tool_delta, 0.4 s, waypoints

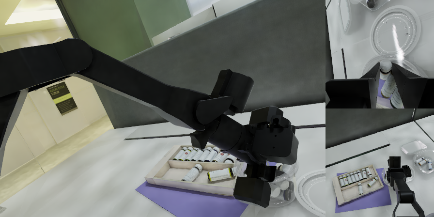R 144 294 361, 59 80 13, -60 54 -59, 18. Camera 359, -10 25 96, 93 37 0

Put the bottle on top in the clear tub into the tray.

R500500500501500500493
